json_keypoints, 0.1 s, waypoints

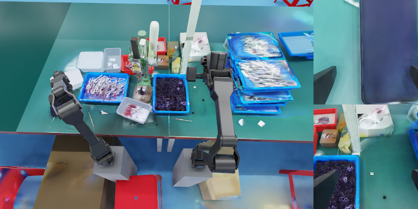R 354 -230 292, 77 0 -64, 0 -100 0, 86. L 273 503 35, -13 34 -93, 94 35 0, 86. Camera -176 -29 941, 47 2 -88, 4 -100 0
{"right": {"points": [262.2, -230.5, 369.3, 354.2, -177.4, 292.4, 354.6, -283.3, 292.5]}, "left": {"points": [289.2, 462.4, 146.8, 323.1, 521.8, 34.9, 223.8, 484.7, 35.3]}}

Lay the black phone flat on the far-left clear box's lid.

{"right": {"points": [262.3, -230.5, 369.4, 354.3, -177.3, 292.5, 354.7, -283.3, 292.7]}, "left": {"points": [305.2, 464.2, 147.4, 339.3, 523.2, 35.2, 239.9, 486.5, 35.8]}}
